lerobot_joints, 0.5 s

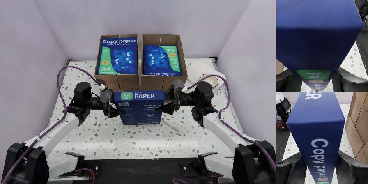R joints 12 72 37 34 -77 -1, 244 -78 238, 1 100 -1, 100 -1 -1, 49. L joints -14 72 39 8 72 24, 243 79 202, 4 -99 -13, -100 -4 0, 49. Camera -80 -1 851, 54 1 -84, 0 -100 -2
{"right_j1.pos": 12.1, "right_j2.pos": 72.2, "right_j3.pos": 36.5, "right_j4.pos": 34.1, "right_j5.pos": -76.7, "right_j6.pos": -1.0, "right_grip.pos": 56, "left_j1.pos": -13.9, "left_j2.pos": 71.6, "left_j3.pos": 39.2, "left_j4.pos": 7.6, "left_j5.pos": 71.6, "left_j6.pos": 24.1, "left_grip.pos": 56}

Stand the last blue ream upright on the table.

{"right_j1.pos": 12.5, "right_j2.pos": 70.8, "right_j3.pos": 38.4, "right_j4.pos": 34.0, "right_j5.pos": -77.6, "right_j6.pos": -0.1, "right_grip.pos": 11, "left_j1.pos": -13.5, "left_j2.pos": 70.3, "left_j3.pos": 40.5, "left_j4.pos": 6.2, "left_j5.pos": 75.3, "left_j6.pos": 20.3, "left_grip.pos": 6}
